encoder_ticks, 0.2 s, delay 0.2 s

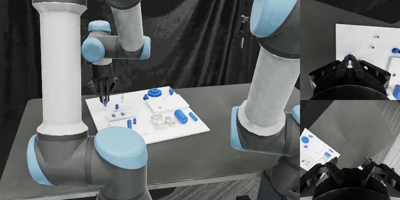R joints -204 -117 117 -89 -90 18, 322 -246 307, -1 0 -100, -67 -74 1, 85. L joints -194 -70 114 -134 -90 -26, 544 250 58, 0 0 -100, 20 -98 0, 9. Camera -603 313 661, 86 -19 -47, -21 -98 0
-270,712,3377,1040,1025,2255,85,-159,1249,3343,529,1022,1753,9

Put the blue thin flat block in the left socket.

-270,712,3377,1040,1025,2255,85,-220,1170,3470,481,1022,1732,0
